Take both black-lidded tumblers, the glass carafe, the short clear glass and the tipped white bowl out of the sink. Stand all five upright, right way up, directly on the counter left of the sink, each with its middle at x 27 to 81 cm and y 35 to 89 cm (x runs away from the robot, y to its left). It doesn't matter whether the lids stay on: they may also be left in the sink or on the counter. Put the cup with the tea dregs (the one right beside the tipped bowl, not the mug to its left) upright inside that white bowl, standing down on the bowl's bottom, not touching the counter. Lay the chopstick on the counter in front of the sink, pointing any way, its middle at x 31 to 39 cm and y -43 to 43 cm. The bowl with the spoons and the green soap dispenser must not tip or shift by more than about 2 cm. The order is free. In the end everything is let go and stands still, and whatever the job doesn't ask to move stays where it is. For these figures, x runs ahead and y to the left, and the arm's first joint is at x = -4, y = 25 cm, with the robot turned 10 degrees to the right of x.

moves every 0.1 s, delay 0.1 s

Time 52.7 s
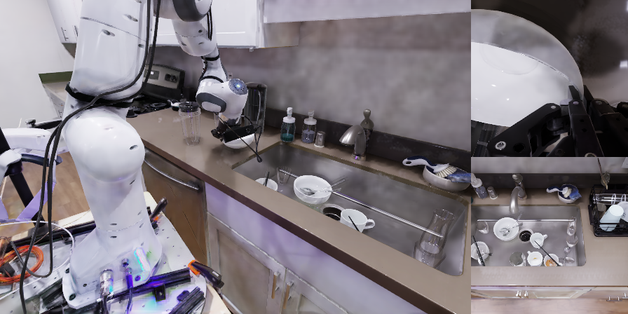C528 R485608498478579557413510452005e466478389

R499498499
hold
R500498501
R500498502
R500498502
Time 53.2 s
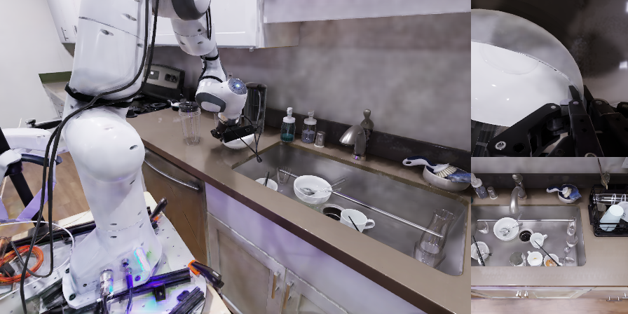C528 R485608497478580556413510451005e465477388

R500498502500500500522
R500499502500500500522
R500499502500500501521
R499502501500500501511
R498504500
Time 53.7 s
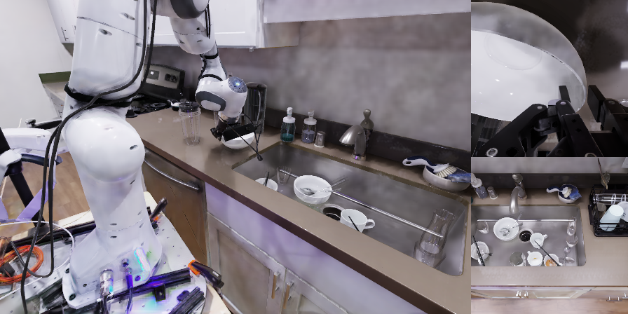C528 R486606497479579557413511452026e465477388

R498505500
R498505500
R498505500
R498505500
R499504500
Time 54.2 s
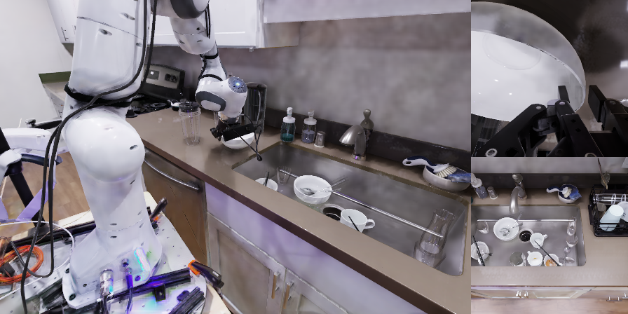C528 R485606497478579557413511452027e465477388

R500503501
hold
R503493498
R504486495
R508472486
